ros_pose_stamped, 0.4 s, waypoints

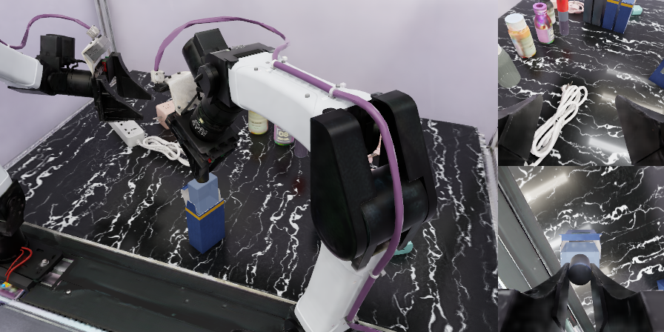R 185 -22 192, 19 54 -82, 94 -34 0, 23. L 347 217 177, 38 -92 -10, -92 -39 3, 86. Camera -305 -324 651, 72 31 -63, 40 -92 0
right_pose: {position: {x: 0.1850, y: -0.0225, z: 0.1919}, orientation: {x: -0.782, y: -0.547, z: -0.243, w: 0.173}}
right_gripper: {position: 0.0233}
left_pose: {position: {x: 0.3475, y: 0.2172, z: 0.1768}, orientation: {x: 0.622, y: -0.401, z: 0.554, w: 0.382}}
left_gripper: {position: 0.0857}

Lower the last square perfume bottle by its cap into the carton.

right_pose: {position: {x: 0.1860, y: -0.0220, z: 0.1846}, orientation: {x: -0.779, y: -0.551, z: -0.245, w: 0.172}}
right_gripper: {position: 0.0175}
left_pose: {position: {x: 0.3473, y: 0.2171, z: 0.1766}, orientation: {x: 0.623, y: -0.401, z: 0.553, w: 0.382}}
left_gripper: {position: 0.0864}
